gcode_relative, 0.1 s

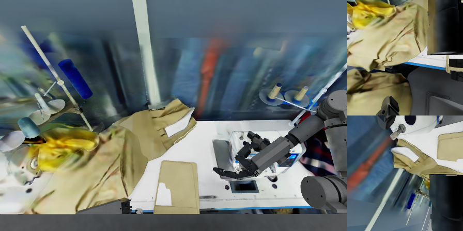R 387 -274 263, 86 45 -22, 42 -89 -18, 162, tips -101 4 163, -212 -170 119, -192 -196 119, -51 -80 43, -35 -101 41. L 94 233 151, 17 51 -85, 86 -49 -12, 139, tips -106 17 159, -183 167 132, -160 190 133, -47 83 40, -29 104 40. Base. Camera 33 1 852, 65 0 -76, 0 -100 0

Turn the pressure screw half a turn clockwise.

T1 G91 G1 X4.1 Y0.4 Z-1.1 A0.0 B0.4 C-0.4 S161.5
T2 G91 G1 X0.0 Y0.0 Z0.0 A0.0 B0.0 C0.0 S137.9
